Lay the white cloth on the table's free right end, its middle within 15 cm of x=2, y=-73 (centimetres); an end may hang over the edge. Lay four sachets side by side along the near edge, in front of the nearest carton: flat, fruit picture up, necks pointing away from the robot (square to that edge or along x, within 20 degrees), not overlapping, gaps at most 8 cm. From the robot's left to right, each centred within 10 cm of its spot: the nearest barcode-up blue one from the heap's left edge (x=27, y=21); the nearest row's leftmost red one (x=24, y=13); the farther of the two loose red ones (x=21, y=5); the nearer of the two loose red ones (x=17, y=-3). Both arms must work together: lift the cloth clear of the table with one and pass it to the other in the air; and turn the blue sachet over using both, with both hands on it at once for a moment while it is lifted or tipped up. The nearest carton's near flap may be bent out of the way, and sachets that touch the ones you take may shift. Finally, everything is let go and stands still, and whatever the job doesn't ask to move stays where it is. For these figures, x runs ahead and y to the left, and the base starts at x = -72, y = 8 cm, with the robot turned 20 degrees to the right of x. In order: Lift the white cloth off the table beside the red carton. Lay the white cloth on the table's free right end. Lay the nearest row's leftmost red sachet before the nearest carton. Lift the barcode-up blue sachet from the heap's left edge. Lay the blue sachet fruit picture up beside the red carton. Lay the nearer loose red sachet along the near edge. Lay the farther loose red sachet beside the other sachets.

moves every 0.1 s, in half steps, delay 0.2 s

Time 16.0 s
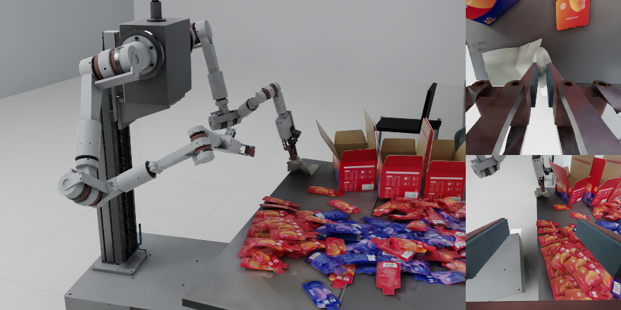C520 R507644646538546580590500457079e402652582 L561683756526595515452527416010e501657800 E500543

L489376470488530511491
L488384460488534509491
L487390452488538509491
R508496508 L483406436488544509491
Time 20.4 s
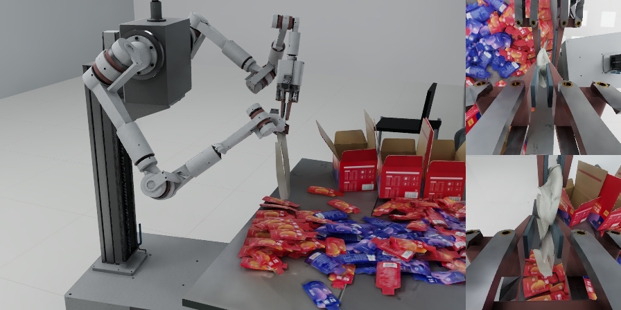C520 R541640688532547582593499464021e449656603 L544628690489596475407499537009e535604776 E500543

hold
hold
L500500500500500500527
L500500500500500500527
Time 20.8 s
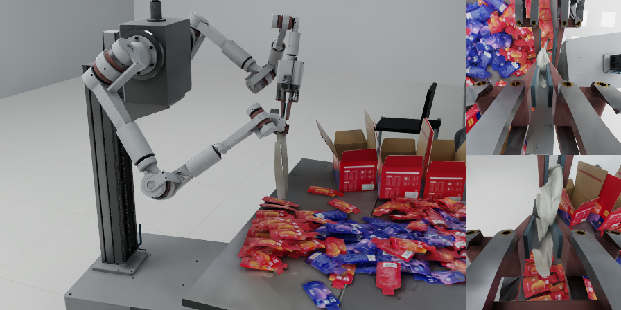C520 R541640688532547582593499464020e449656603 L544628690489596475407499537009e535604776 E500543

L500500500500500500521
R500500500500500498483 L502500500502500500505
R500502500500500498483
R500502500500500500483
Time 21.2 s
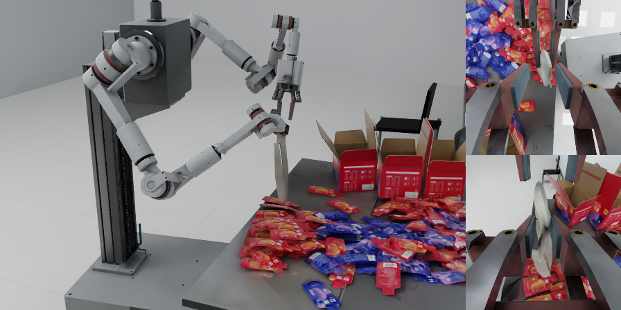C520 R542640688533547582593499463018e449656603 L544628689489596475407499537035e535604776 E500543

hold
R501500487 L501500506
R502500475500502498490 L503498512
R505502445499506496490 L508494525500500500515e520492532
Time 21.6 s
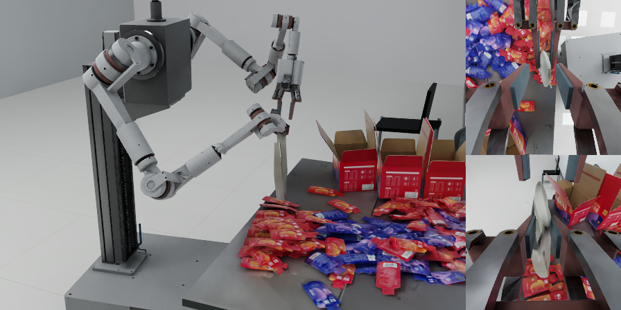C520 R542640687533547582593499463018e448655602 L544628689489596475407499537035e536603777 E500543

R507504418497510497490 L510492535500500500515e527490543
R510504387495514495490 L511500538500496500520
R511504364494516493490 L508510535500490500513
R512506353494518493490 L503528528498484500511
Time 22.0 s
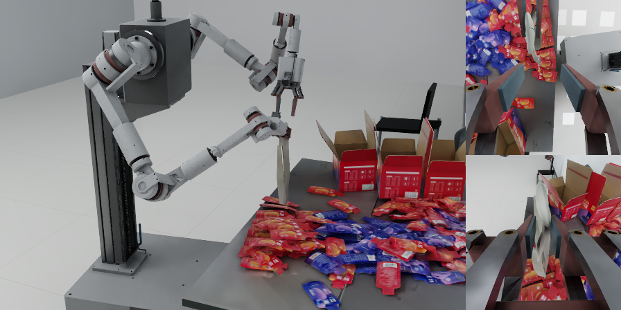C520 R544640674539547579591496458018e444655597 L545626695489596475407499536050e538603781 E500543

R513506349494518493490 L498540525498480500505e504538544
R511504349494518493490 L493556522499472502505e499546548
R511504349494518493490 L491568521499466502500
R512504351496518493490 L486576518497462505500
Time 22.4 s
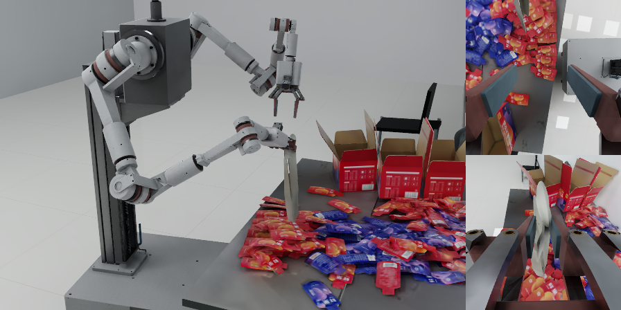C520 R546641643551548572585489448017e434652587 L545633701492596472403499523063e538610789 E500543

R512504351496518493490 L485580516497460505500
R511506347494518493490 L483582514497460503500
R512504351494518493490 L483580514497460503500
R510510352494518493490 L483580516499460504506
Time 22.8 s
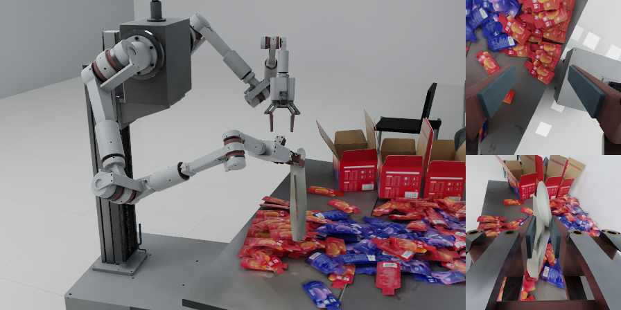C520 R550641606564546562575481437017e426647578 L542650704501595468401497488065e532627798 E500543

R507514358494516491490 L483580516499460504506
R503524364492514492490 L481580515497460505506e429580513
R500532369489512490490 L481580515497460505500e417582507
R497540375487512489490 L478580513497460505500
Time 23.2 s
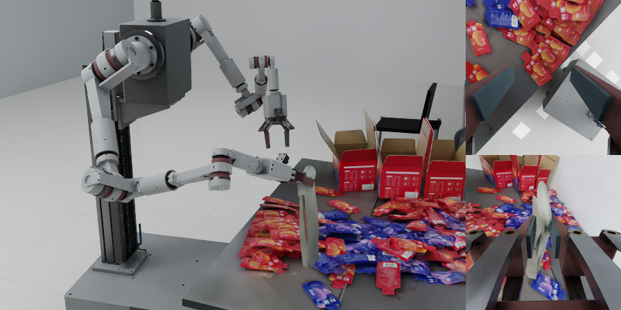C520 R552644579572545553567474430017e423644574 L540665707508594468408495461071e523640803 E500543

R494550380487510489490 L481580515497460505500
R480552406487504489490 L481580515497460505500e409562507
R468546434487500489490 L481580515497462505500e402560503
R443542478489494488490 L478580511497466505506
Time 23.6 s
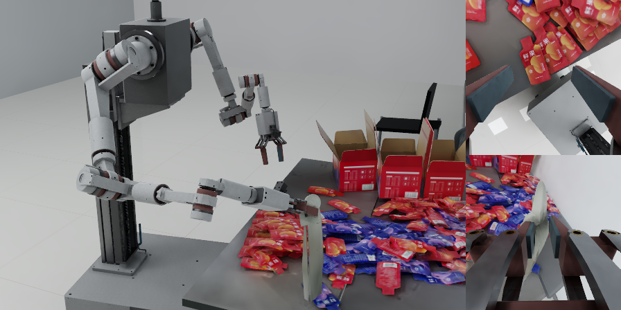C520 R551653553580543543559460429017e420643572 L538682711516594469426491434072e507655806 E500543

R423538520489486490490 L483576514499470502506
R412544544490480492490 L488568511500478502505
R408546555489480490490 L490564509500484502500e432526498
R409554557489482488490 L493556506500490502500e435522495
